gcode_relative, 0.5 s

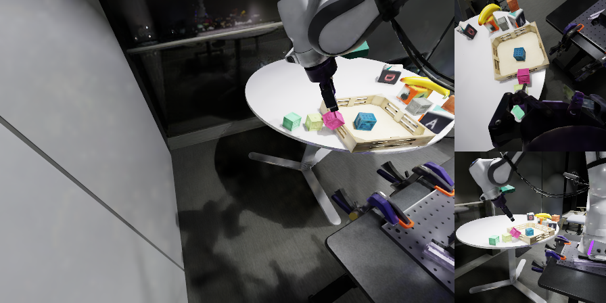R 477 33 203, -20 -51 -84, -78 60 -18, 88. Camera 139 544 543, 65 -24 -72, -43 -90 -8

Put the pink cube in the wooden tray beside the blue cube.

G91 G1 X32.3 Y-36.8 Z-52.9 A-2.3 B3.2 C4.9 S88.0
